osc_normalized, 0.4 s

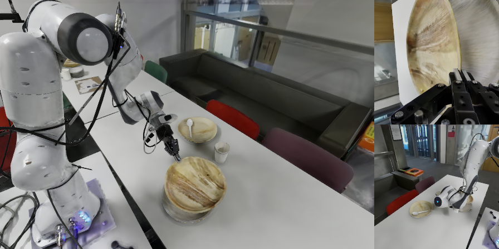R 408 -79 127, -3 -83 -55, -4 55 -83, 4. Camera 100 -523 765, 48 61 -63, 80 -60 3

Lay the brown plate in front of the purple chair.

[0.491, -0.465, -0.069, 0.063, 0.018, 0.392, 1.00]
